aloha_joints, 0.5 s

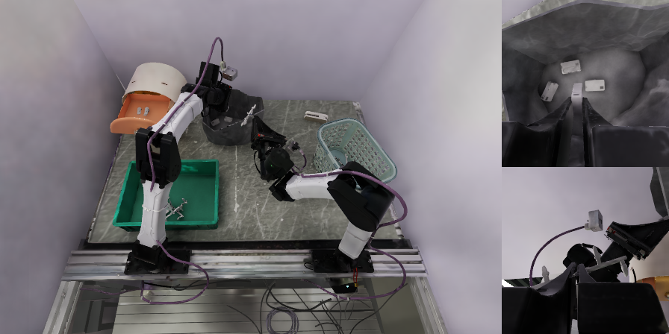R joints 48 104 48 69 47 100, 397 -16 274, 99 0 16, 15 33 -93, 4. L joints -17 132 123 -33 8 8, 573 103 159, 66 -36 -66, -49 -87 0, 11. Camera -125 37 852, 51 -4 -86, -1 -100 4
[-0.298, 2.312, 2.153, -0.577, 0.143, 0.143, 0.12, 0.840, 1.815, 0.843, 1.209, 0.820, 1.738, 0.05]

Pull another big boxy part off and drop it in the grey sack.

[-0.298, 2.312, 2.152, -0.577, 0.145, 0.143, 0.52, 0.840, 1.815, 0.843, 1.209, 0.820, 1.738, 0.01]
